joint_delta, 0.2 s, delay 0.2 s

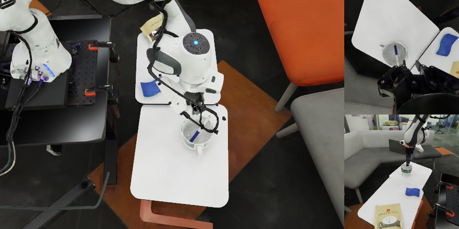R joints -19 29 -4 -127 6 158 -54, 506 -218 159, 2 -1 -100, -42 91 -1, 39. Camera 400 -722 1098, 3 45 -89, 100 -7 0

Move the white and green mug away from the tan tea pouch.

R492509501512484484503500
